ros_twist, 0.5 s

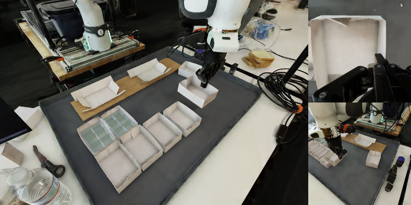R 709 89 100, -1 -3 -100, 2 100 -3, 2. Camera 919 -362 469, -52 47 -72, 66 75 1

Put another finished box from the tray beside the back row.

twist: {linear: {x: -0.003, y: -0.005, z: -0.061}, angular: {x: 0.01, y: 0.00, z: 0.00}}
gripper: {position: 0.000}
